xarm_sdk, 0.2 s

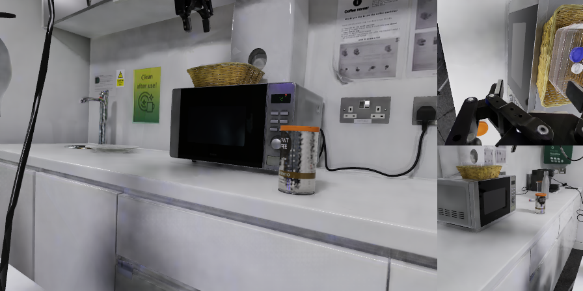R 565 70 398, 31 0 -95, 95 1 31, 88. Camera -75 -448 116, 83 56 -5, 56 -83 5
arm.set_servo_cartesian([564.6, 70.0, 398.4, 161.9, 0.0, 90.8])
arm.set_gripper_position(850)

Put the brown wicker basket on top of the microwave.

finish()
